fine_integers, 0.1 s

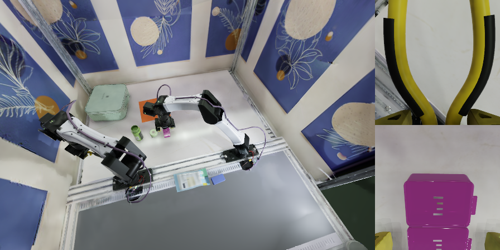R 258 89 20, 9 0 -100, 1 -100 1, 59. L 118 442 182, 13 14 -98, 75 -66 1, 35. Camera -272 89 813, 55 -14 -83, -25 -97 1
25811,8878,2008,31330,94,1464,5877,11754,44223,18200,-27813,-12595,-2764,3487

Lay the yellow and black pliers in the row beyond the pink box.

26062,8171,4356,31345,-44,1496,6030,13478,42317,18713,-27570,-12717,-2917,0
